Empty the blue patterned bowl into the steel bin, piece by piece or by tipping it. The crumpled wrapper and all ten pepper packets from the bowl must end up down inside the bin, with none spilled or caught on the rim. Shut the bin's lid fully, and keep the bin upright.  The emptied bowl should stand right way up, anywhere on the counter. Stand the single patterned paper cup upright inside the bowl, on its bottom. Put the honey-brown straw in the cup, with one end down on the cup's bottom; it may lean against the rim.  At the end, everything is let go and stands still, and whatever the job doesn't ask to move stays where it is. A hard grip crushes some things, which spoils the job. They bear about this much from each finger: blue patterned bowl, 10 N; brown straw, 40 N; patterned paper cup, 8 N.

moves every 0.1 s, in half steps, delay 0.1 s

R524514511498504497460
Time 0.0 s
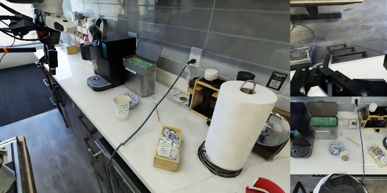C532 R405560393473596501446483582088e341485307

R547530522496508493460
R571544532493512490460
R562538526492512491460
R569540529492512491469
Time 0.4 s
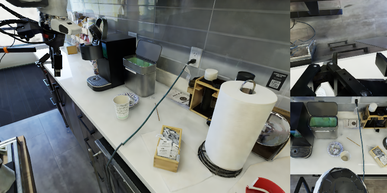C532 R410565396475597502448485584058e344483310

R577536531491514489478
R588538536488516486487
R571526528491512489500
R573530531491512489500
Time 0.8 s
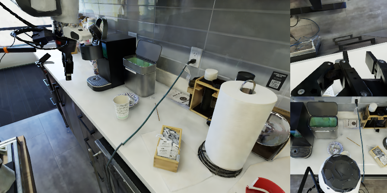C532 R420572401480598500453490588036e350481317

R580532534491514489500
R589538538491516487500
R572528530492512488500
R573532531491512489500
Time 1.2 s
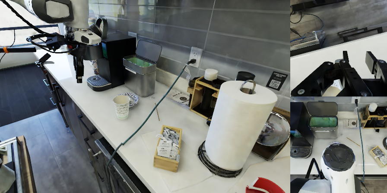C532 R429576404484599498457495590036e356480323

R577532534490514488500
R587538539491516487500
R571528532493512490500
R574532533493512490500
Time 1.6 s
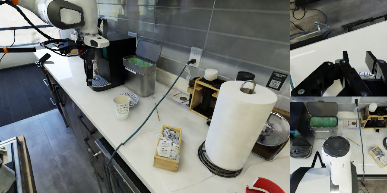C532 R438583409489599496462500593036e364480330

R580534534492514488500
R590538539491516487500
R571530532492512488500
R575534535491512489500
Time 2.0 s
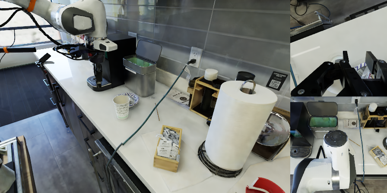C532 R447587412493600493467504594036e371481336

R579536537492514488500
R586536540492514488500
R572530534493512490500
R567528530495512492500
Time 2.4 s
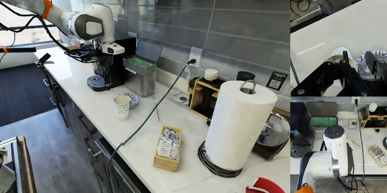C532 R456593417497599490472509596036e379484342

R561524527495510492500
R557518525496510491500
R550516522496508491500
R545512518497508492500
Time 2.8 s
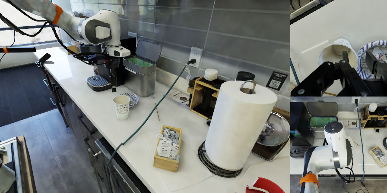C532 R462597420499599488476511596036e384486346

R539510515497506492500
R536506515498506494500
R535506513498506494500
R535506513498506494500
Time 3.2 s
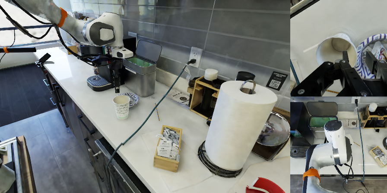C532 R465599421500599487478512597036e387488349

R534506511498506494500
R530504509498504494500
R525502505498504494500
R521498503498504494500
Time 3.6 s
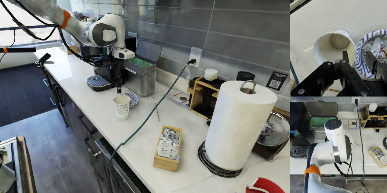C532 R467600422501599487480513597036e389489350

R518496502
R517496504
R517496504
R514498503
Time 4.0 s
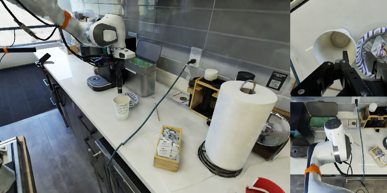C532 R468599422502599486481514597036e389489350

R508500502
R506500501
hold
hold
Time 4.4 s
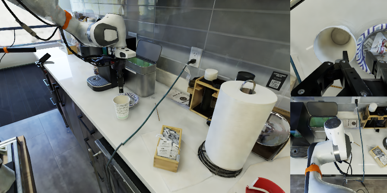C532 R469599423503599486482514597036e390490351

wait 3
R494524499
R490548499
R491568497
R490578492
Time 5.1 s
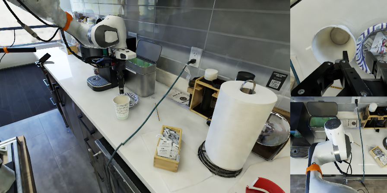C532 R469603423503599486482514597036e391491352

R491568489498498501486
R492552488500500500486
R493528490500500500475
R493512493500500500484
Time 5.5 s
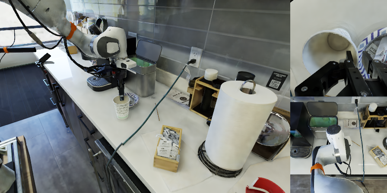C532 R469613422502599486481514597022e394493354

R493502493500500500486
R494498494500500500494
R494498494
R494498494
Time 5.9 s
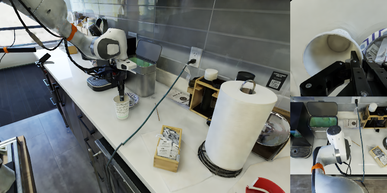C532 R469613422502599486481515597008e394493354

R494498494
R492498495
R492498495
R495496496
R496496498
R497496495493500497500
R498496494483500496500
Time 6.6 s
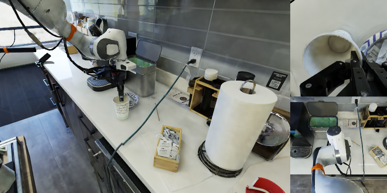C532 R468613422503599485481515597008e393493354

R499498491478500495500
R500500488473500496500
R505492492478500500500
R508486495484502501500
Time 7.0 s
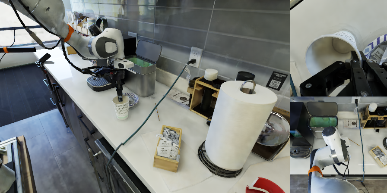C532 R467612420506597477481524595008e392492355

R512462497489502502500
R514440496492502503500
R511404498494502502500
R506372498495500503500
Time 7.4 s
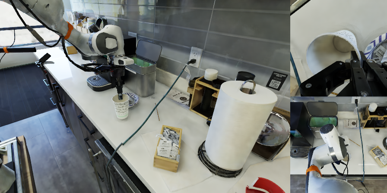C532 R468606420507596475483526595008e391492354

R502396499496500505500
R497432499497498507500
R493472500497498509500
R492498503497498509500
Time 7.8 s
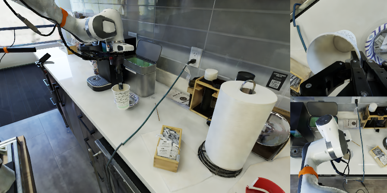C532 R470593419509596474484527595008e388489351

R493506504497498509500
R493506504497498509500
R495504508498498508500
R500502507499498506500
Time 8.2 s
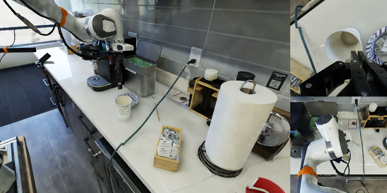C532 R468593418507596473483528594008e388489352

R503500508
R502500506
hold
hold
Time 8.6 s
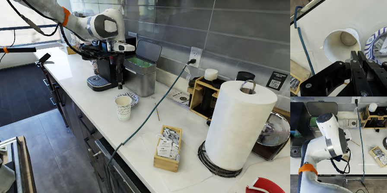C532 R469594420505596473482528594008e389490353

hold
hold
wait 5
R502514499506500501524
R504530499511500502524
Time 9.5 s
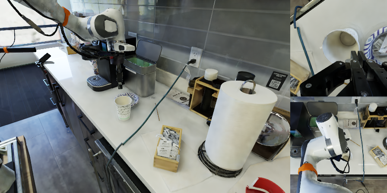C532 R469594420505596473481528594011e389490353

R507546500517500504521
R513558501520500501513
R514564500520500501500
R513566501520498501500
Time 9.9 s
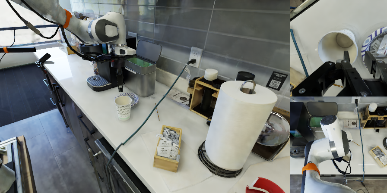C532 R469599420503598479482521596032e390491352

R512572500517498501500
R509576496512498500500
R507568496508498497490
R507556496506498498490
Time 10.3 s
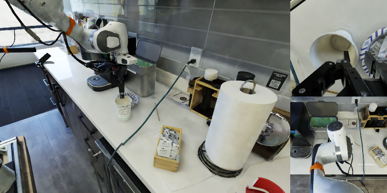C532 R470609420501599484482516597030e392492353

R506536498505498497478
R509520499505498497485
R509510499505498497487
R509508499505498497500
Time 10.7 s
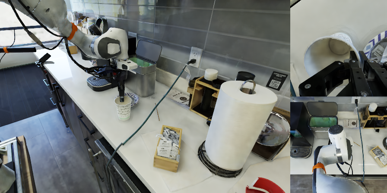C532 R469612419501599484481516597007e394493354

R509508499505498497500
R509508499505498497500
R506506498
R503504498
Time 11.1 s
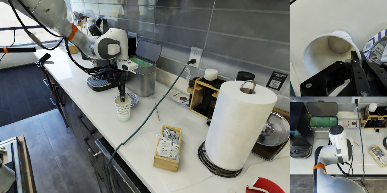C532 R471613419502599486481515597007e394493353

hold
hold
hold
R498498497489502498500
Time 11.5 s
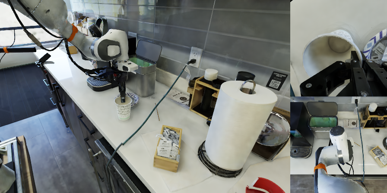C532 R471614419503599485481515597007e394493354

R498498494478502495500
R501496490470502494500
R503496491464502492500
R508492495471502492500
R513488494480504494500
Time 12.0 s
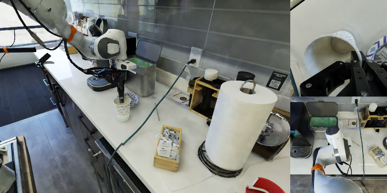C532 R469613418504597475479525595007e394493355

R516464492485504495500
R518440491488504496500
R514400493490504495500
R510368493493504497500
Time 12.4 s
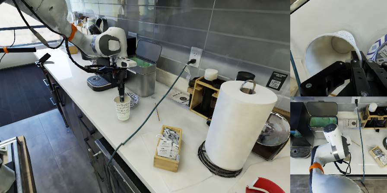C532 R471609418504596474481527594007e393493355

R505388492493502497500
R498422494
R492462495
R491488497494502502500
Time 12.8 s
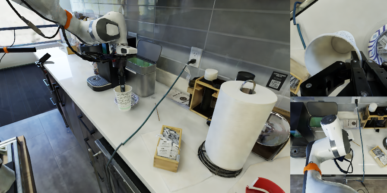C532 R472595417507596474482527595007e390490352

R493498497494502502500
R493498497494502502500
R496498498
hold
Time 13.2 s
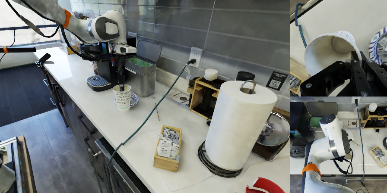C532 R470595417506596472481529594007e389490352

R504496502
R507498503
R507500503
R506500501
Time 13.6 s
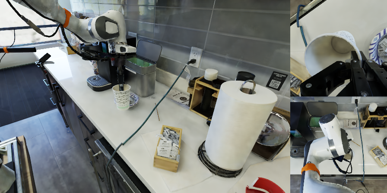C532 R471595417505596472482529594007e390490353

hold
hold
hold
hold
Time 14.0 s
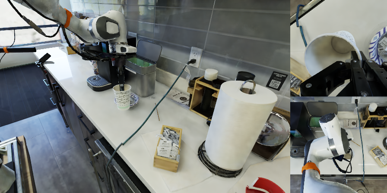C532 R471595417505596471482529594007e390491353

hold
R475502514501488502500
R449504528501480502500
R436506537502474503500
R421508540504468502500
R417508537507464503500
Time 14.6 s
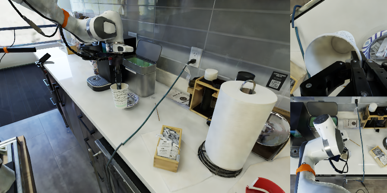C532 R464596423506596472475529592007e388490354

R424504530508466502500
R424504530508466502500
R421504532510464501500
R427506531510466501500
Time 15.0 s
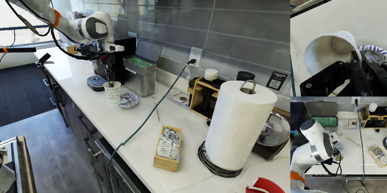C532 R453597430508596474461528588007e385489354

R422508534510464501500
R420508535511464502500
R427506531511466502500
R424506533511466502500
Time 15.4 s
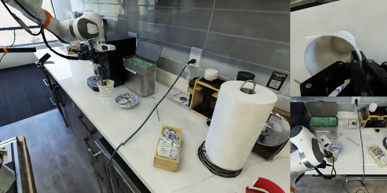C532 R441598437511597477448525582007e381488354

R420506535511464502500
R426506534509466503500
R426516534509468503500
R431522530509470503500
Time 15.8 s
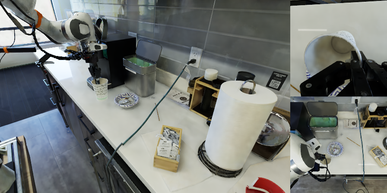C532 R430599443513597480436523574007e379487354

R451522520509476503500
R469534511508482502500
R485542503508488502500
R493548500508490502500
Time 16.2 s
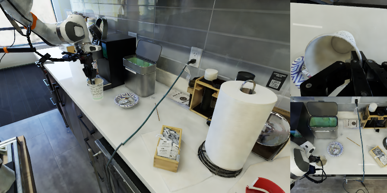C532 R424603446513598483431521569007e378488355

R497548499506492501500
R500542500506492501500
R503536501506494498500
R504528502506494498500
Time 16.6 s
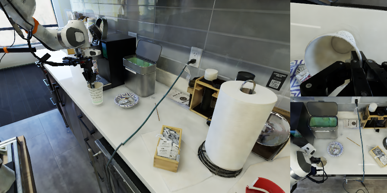C532 R423608446512598483429521568007e379488356

R506526501506496498500
R503524501506496498500
R503522501506498498500
R503520501506498498500
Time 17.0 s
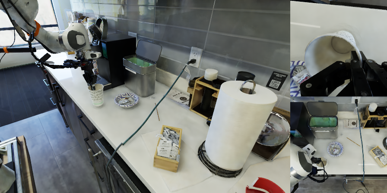C532 R424611446512598483429521567007e380489357

R503518501506498498500
R503514501506498498500
R503512501506498498500
R503508501506498498521
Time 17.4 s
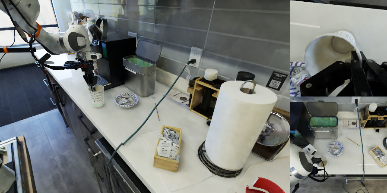C532 R424612446512598483429521567009e380489358

R503508501508498497521
R503508501508498497518
R502508499506498498509
R501506497
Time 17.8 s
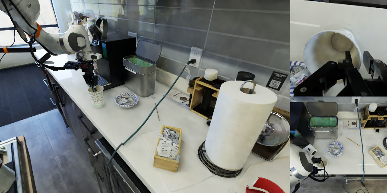C532 R424614446513598484428520567028e380489358

R501500497
R502496496
R502494496
R499494496
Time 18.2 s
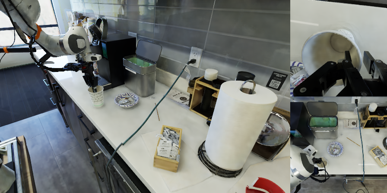C532 R424614446513598485428520567028e380489358

R498494497
R497496499
hold
hold
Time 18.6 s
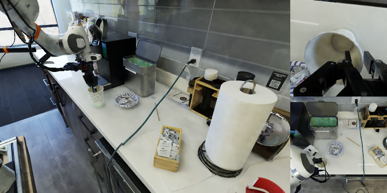C532 R424613446513598486428520567028e380489357

hold
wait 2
R496470505
R491440508
R494418509504504502500
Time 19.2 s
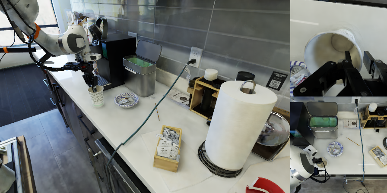C532 R424612446514598486428519567028e379488356

R498404504503506505500
R516424487512516511500
R533448474521522517500
R548472459527526523500
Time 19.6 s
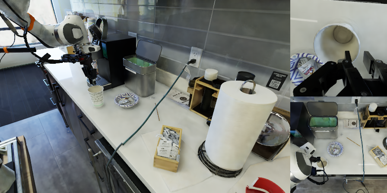C532 R426600447512599492433514573028e376486351

R558488453531528523500
R559500455536530522500
R555506457537530521500
R553510461537530521500
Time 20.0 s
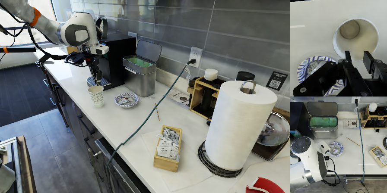C532 R436599440501600507445495584028e375484345

R553514461536530519500
R554516462538530518500
R555516464537530516500
R558518465537530516500
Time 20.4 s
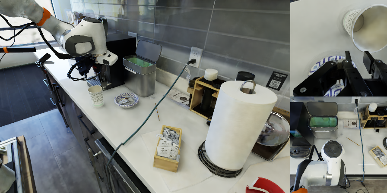C532 R445602433494597525462475589028e376483341

R558516465537530516500
R560520468537532516500
R561522470537532516500
R564530473537532516500
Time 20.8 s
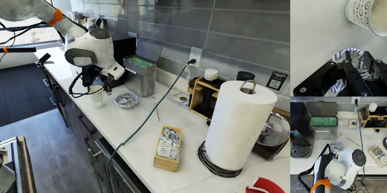C532 R454604426491590543480456588028e379483340

R565538475537530516500
R562542478534528516500
R554540484530524514500
R543534493528520513500
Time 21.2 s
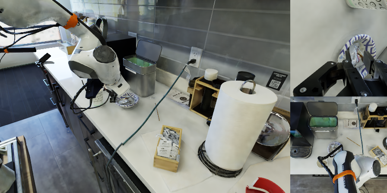C532 R462610420494581558499442581028e383485340

R529520505521512510500
R527512511520508509500
R528506513519506507500
R529504515519506507500
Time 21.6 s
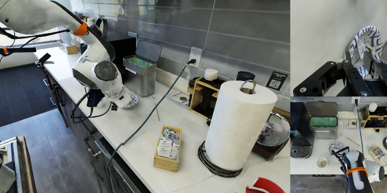C532 R465614417495576565508436576028e388486341

R531506511518506505500
R531508511518506505500
R529508512518506505500
R529508512518506505500
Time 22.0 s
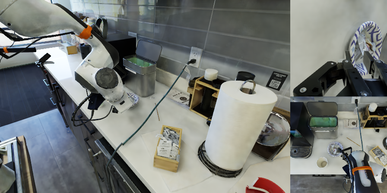C532 R467615416496573568513433573028e390487342

R526506514517504504500
R524502515513502501500
R521498517510500501500
R518496520510500501500
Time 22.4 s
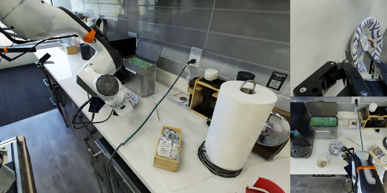C532 R468617415497572570515431571028e391488342

R516494521510500501500
R515494519510500501500
R514498515507498500500
R511502510
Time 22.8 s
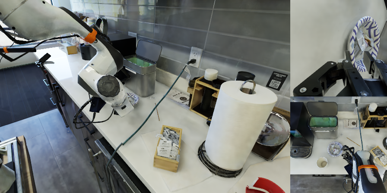C532 R469616417497569572515429569028e392488342

R506502506
R501502504
hold
R496498501
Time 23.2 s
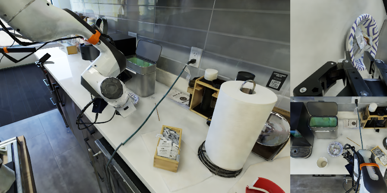C532 R470616418496568573514428568028e394489343

R496498501
R497498499
hold
hold
